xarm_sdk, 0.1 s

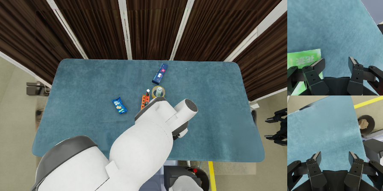R 304 -527 311, 0 0 -100, -95 32 0, 58. L 302 -109 22, -29 34 -90, -55 70 44, 51. Camera 242 -18 848, 34 1 -94, 2 -100 0
right.set_servo_cartesian([303.7, -526.5, 310.6, 179.9, -0.1, -109.0])
right.set_gripper_position(581)
left.set_servo_cartesian([301.9, -108.5, 22.4, 153.6, -1.2, -141.3])
left.set_gripper_position(507)

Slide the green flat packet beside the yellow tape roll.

right.set_gripper_position(578)
left.set_servo_cartesian([310.3, -118.5, 15.9, 151.6, -0.1, -139.4])
left.set_gripper_position(508)
